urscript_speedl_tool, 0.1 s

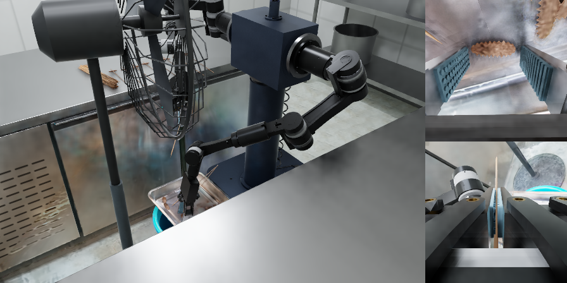R -124 781 1276, 5 61 -79, -66 61 43, 1. L -129 1178 1154, -22 97 -9, 33 -2 -94, 55. Camera 1522, 0 56 83, 100 0 0

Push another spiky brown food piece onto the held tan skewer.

speedl(in_tool([0.000, 0.000, 0.000, 0.00, 0.00, 0.00]), a=5) # right
rq_move(255) # right
speedl(in_tool([0.006, -0.005, 0.008, 0.00, 0.00, 0.00]), a=5) # left
rq_move(88) # left
